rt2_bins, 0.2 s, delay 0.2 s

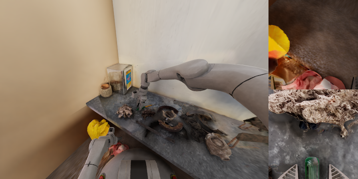R 601 -21 32, 0 15 -99, 93 37 5, 45. L 435 217 -237, 50 -2 -87, -1 -100 2, 119. Base. Camera 43 24 605, 84 0 -54, 0 -100 0

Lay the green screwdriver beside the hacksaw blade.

0 128 128 127 128 128 128 158 128 128 128 128 128 128 3 128 128 128
